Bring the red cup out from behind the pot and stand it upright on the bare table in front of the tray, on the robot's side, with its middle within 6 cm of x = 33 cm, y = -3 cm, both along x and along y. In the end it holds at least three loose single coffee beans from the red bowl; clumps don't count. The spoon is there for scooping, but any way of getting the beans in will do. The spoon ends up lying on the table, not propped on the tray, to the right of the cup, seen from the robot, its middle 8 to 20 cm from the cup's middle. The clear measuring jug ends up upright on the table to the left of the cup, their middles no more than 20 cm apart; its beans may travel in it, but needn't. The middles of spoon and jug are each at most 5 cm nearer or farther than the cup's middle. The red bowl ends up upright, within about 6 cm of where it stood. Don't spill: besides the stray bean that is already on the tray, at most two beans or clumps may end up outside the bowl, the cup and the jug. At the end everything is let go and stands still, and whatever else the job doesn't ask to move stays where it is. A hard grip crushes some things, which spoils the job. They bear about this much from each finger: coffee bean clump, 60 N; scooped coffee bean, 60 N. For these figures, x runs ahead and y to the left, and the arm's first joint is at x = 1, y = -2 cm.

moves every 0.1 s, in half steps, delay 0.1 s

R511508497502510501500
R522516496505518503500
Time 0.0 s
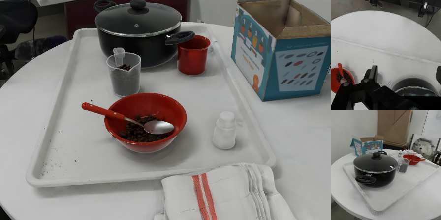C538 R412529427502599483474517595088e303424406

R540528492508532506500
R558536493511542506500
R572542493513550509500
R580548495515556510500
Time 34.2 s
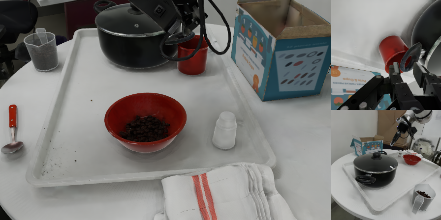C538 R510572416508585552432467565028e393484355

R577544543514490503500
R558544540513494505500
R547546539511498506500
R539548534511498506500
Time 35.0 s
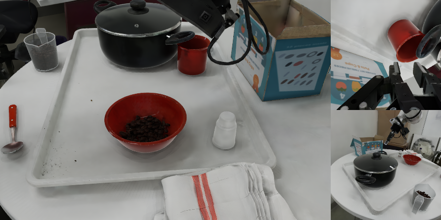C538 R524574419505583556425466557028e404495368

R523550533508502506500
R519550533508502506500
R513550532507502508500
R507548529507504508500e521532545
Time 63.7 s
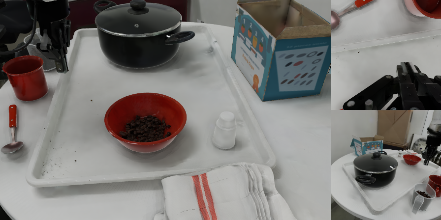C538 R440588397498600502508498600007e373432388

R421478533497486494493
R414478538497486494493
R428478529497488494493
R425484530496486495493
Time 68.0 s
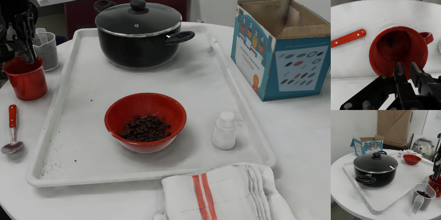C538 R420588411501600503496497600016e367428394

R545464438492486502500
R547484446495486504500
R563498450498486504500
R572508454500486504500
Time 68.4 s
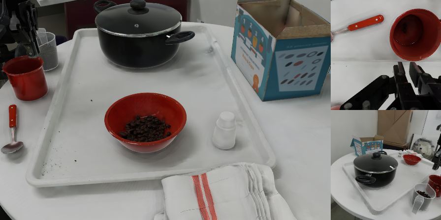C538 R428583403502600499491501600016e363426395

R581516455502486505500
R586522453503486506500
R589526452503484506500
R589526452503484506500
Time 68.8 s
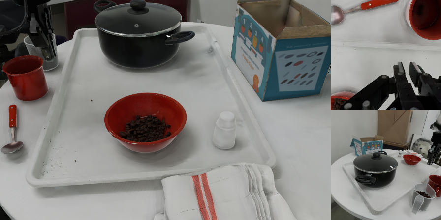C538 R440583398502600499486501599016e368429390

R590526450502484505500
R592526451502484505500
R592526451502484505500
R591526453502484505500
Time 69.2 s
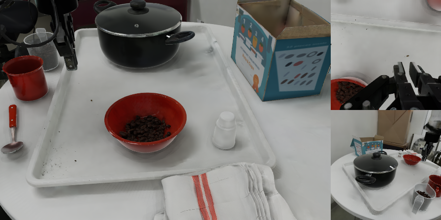C538 R453584391502600499481501598016e374435384

R591526453502484505500
R591526453502484505500
R593526452502482505500
R593526452502482505500
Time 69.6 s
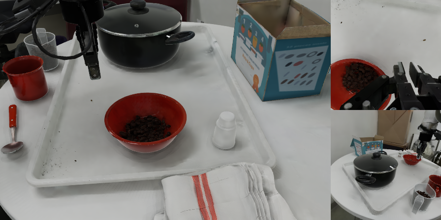C538 R466586385502600500476501597016e381441378

R592526454502484505500
R590528455502484505500
R582528460500486504500
R573526464500488504500
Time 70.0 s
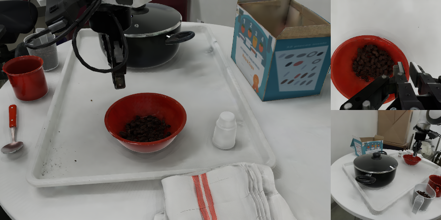C538 R478587379502600500472501596016e386448375

R562524469500490504500
R544520478502490505500
R534516479500492504500
R528514481500492504500
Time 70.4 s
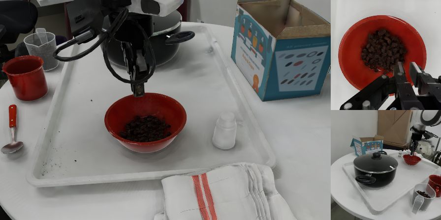C538 R487590376502600500469501595016e391455373

R523514483500492504500
R520512484500492504500
R517512484500492504500
R517512484500494504500
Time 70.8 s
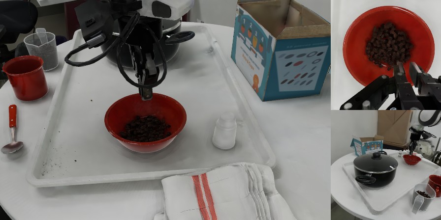C538 R491590374502600500468501595016e392457372

R517512484500494504500
R514512487500494504500
R508512489502494505500
R503510490502494505500
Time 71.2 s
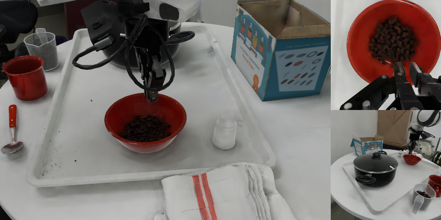C538 R493591373502600500469501595016e393459372

R499510493502494505500e508506506
R497508494501494503500e507504508
R496506495503494504500
R496504500
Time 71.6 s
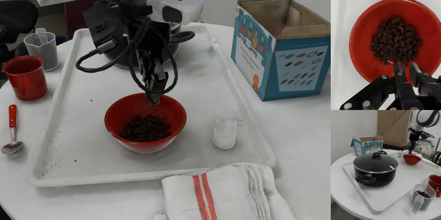C538 R493591372501600499467501594016e394460372

hold
hold
hold
hold
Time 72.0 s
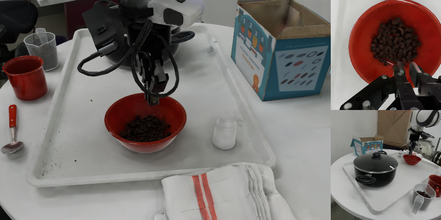C538 R493592372500600501466499594016e395460372

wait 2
R500518500
R500534500
R502552501
R504560500
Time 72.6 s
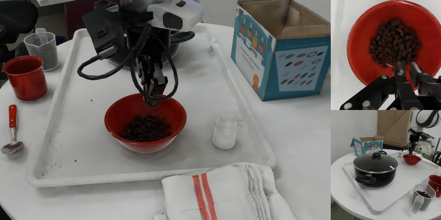C538 R492594372499600501466499594016e395461372

R509556500
R512550499
R513540498497500494500
R514532496497500494500
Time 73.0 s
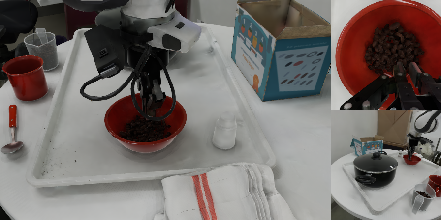C538 R491602373497600502466497594016e398466372

R512524495497500494500
R511522497496500495500
R511520497496500495500
R511518497497500494500
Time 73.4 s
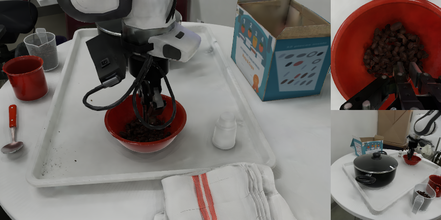C538 R491606373497600502466498594016e399469372

R511516497497500494500
R509516496497500494500
R506512497
R506510497
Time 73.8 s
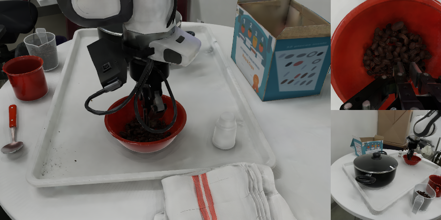C538 R492607373498600501465498594016e400470372

R506508497
R505508498
R505506498
R505506498
R504506500
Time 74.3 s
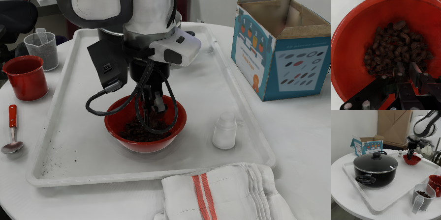C538 R492608372499600501464499593016e400470372

R502506501
hold
hold
hold
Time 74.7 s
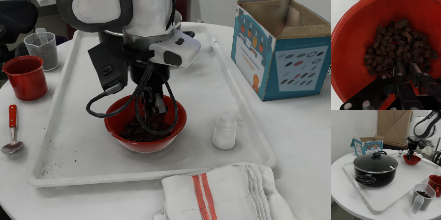C538 R493609372500600500465500594016e400471372

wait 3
R497496501
R497496501
R497496501
R497496501502500501484
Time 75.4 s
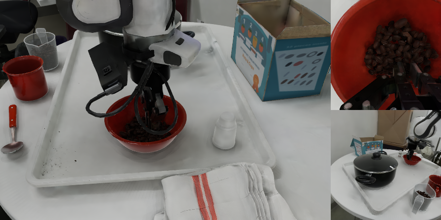C538 R493609372500600500466500594016e400471372

R497496501502500501484
R497498501502500501487
R497498501502500501488
R497498501502500501489
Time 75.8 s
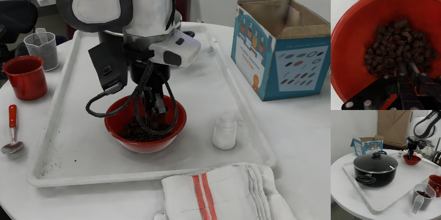C538 R493609372500600500466500594011e400471372

R497498501502500501489
R497498501
R497498501
hold
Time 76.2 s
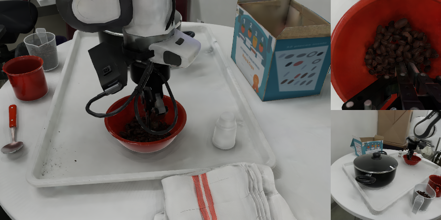C538 R493609372500600500466500594008e400471372

R497498501499500502494
R497498501499500502494
R497498501499500502494
hold
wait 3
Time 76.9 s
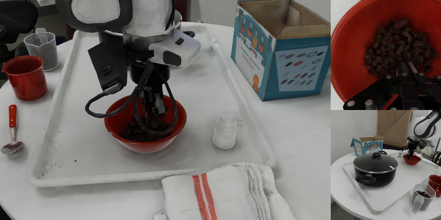C538 R493609372500600500466500594006e400471372

R499484502
R499472502
R502446501
R502424501
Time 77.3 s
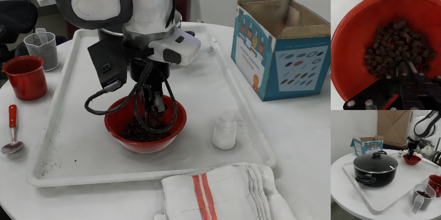C538 R493606372499600500466500594006e399469372

R501410498
R499406497
R496432495
R494462494
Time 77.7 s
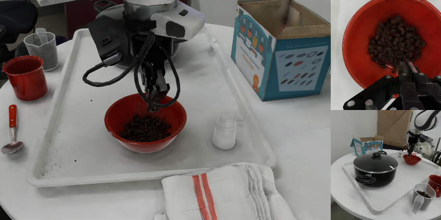C538 R494595373499600499467500594006e397463373

R493486496
R496500498
hold
R504500497
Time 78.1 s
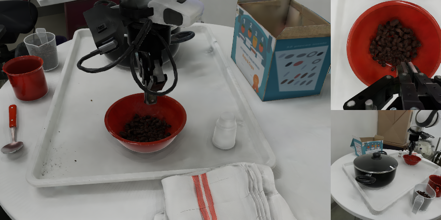C538 R492592373498600499467500594006e395460373

R506498497
R506498497
R507500499
R506500501
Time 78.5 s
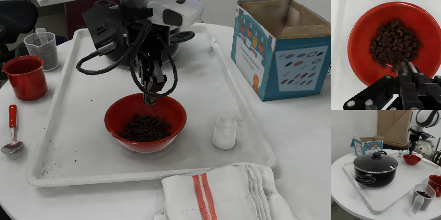C538 R492592372499600500466500594006e395460373

R506502501
R506502501
R504502500
hold
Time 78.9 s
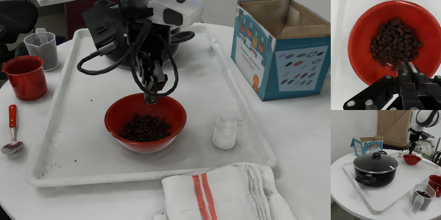C538 R492592372499600500466500594006e395460373

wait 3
R478496511
R454488523
R428480534
R407470539500504500494
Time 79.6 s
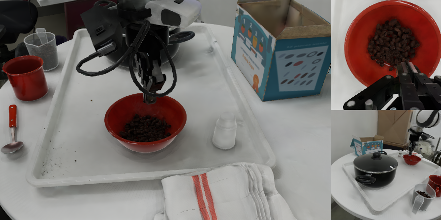C538 R490593375500600501465499594006e393458373

R401464538497508501494
R393464538497512501494
R388466540497514501494
R387470542497516501494
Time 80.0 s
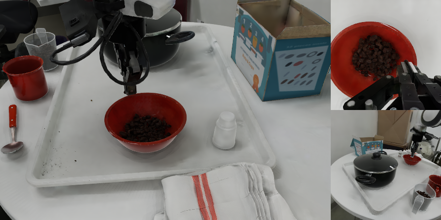C538 R478590381500600502466498594006e388450375

R410474529497514501494
R412474530496514500494
R411474532496516500494
R402476539496516500494
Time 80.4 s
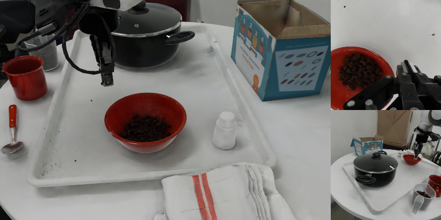C538 R468589385500600502470498595006e384444378

R419478529496514500494
R417476528496514500494
R416476530496516500494
R406476536496516500494
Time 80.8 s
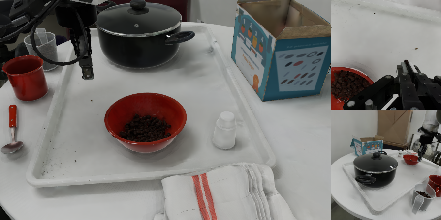C538 R457589391500600502474498597006e379439381

R423478529496514500494
R421476530496514500494
R420476532496516500494
R411476536496516498494
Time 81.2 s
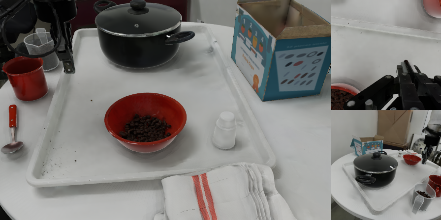C538 R446588396499600502479498598006e375434385

R428476529496514498494
R423476529494514499494
R421476530494516499494
R411478534494516499494
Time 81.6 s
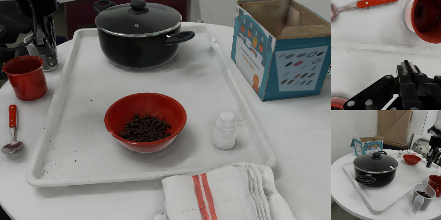C538 R434587401499600503485497599006e370430389

R430480529495512497494
R429486528495512497494
R428494529495514497494
R439498526494512499494
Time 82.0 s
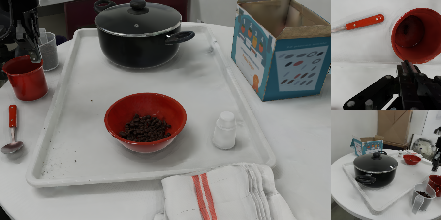C538 R424587406499600503490497599006e366427393

R448514522494510499494
R461524513493508496494
R473526508495506497494
R483532507496506498494
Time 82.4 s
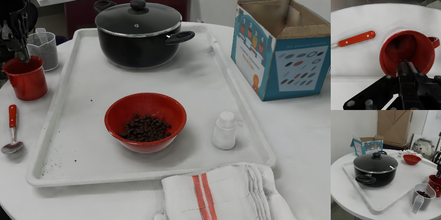C538 R416590409500600501492499600006e367427395

R492536507
R497536505
R505534503
R508530502
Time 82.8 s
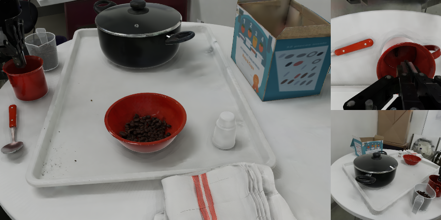C538 R414593409500600501493499600006e370429396

R511528501
R511526501
R511526501
R509526500
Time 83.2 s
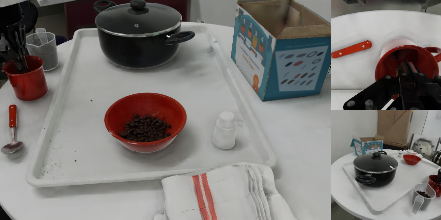C538 R414597410500600501494499600006e375432397

R510520498
R510514498
R510510498497502501514
R508506498498502499511
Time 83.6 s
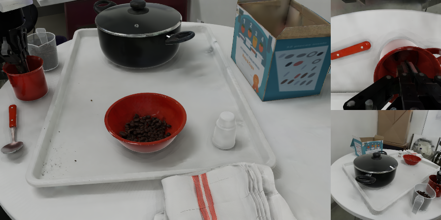C538 R414599410500600501494499600006e378433398

R508506498498502499510
R505506498
R505506498
R504504500
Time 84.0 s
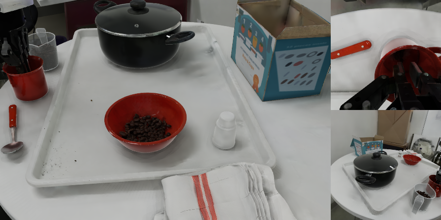C538 R415599409500600500494500600017e378434398

hold
hold
hold
hold
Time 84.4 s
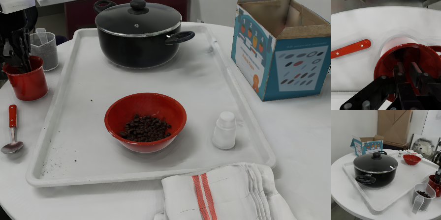C538 R415600410500600500495500600017e379434398

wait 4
R498482499
R498466499
R498442499
R493420492
R494408486
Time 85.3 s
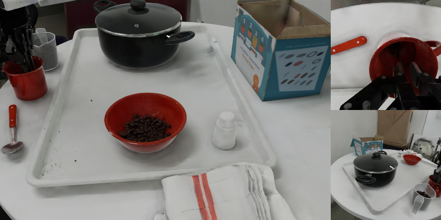C538 R418596412501600503496497600017e374432396

R494406481495496502500
R499422481492494502500
R502444483492494502500
R503462486492494502500
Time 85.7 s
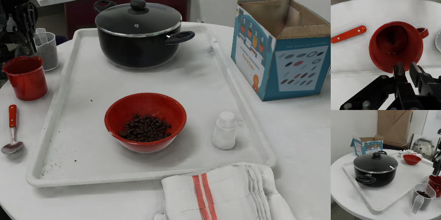C538 R421586413502600503497497600017e364426397

R500476487494494503500
R504484488495494504500
R507488490497496505500
R511490492
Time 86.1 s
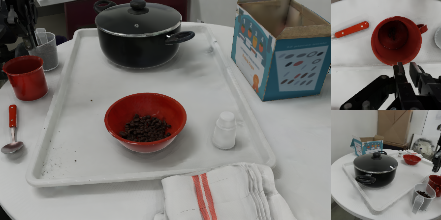C538 R422583413502600501496499600017e360424400

R514492494
R515494497
R512496499
R506498501500496504540
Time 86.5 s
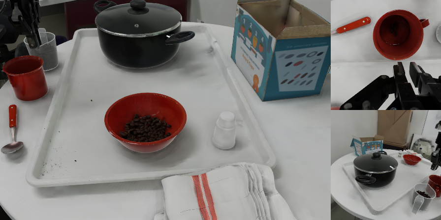C538 R425581412502600500496500600017e360424400

R502500501500496504540
R497502501500496504540
R496502503500496504540
R495502502500496504540
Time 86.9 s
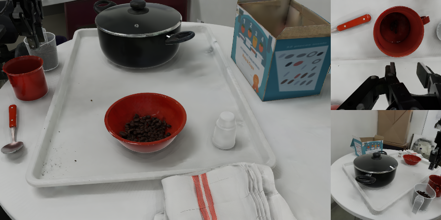C538 R426581412502600500496500600043e360424400

R497502501500496504540
R497500501501496503531
R500500500501496503521
R498500499502498501512
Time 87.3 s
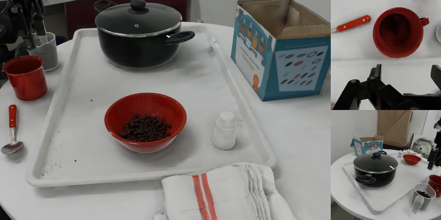C538 R426581412500600500494500600086e360424400

hold
hold
hold
hold
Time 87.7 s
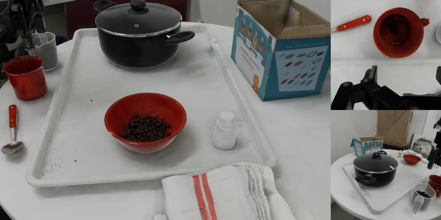C538 R426581412500600500494500600088e360424399

hold
hold
hold
hold
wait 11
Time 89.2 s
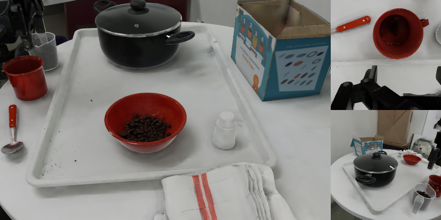C538 R426581412500600501494499600088e361424399

hold
hold
hold
hold
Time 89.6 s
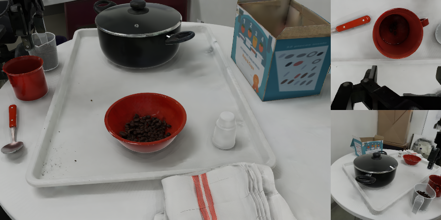C538 R426581412500600501494499600088e361424399

done
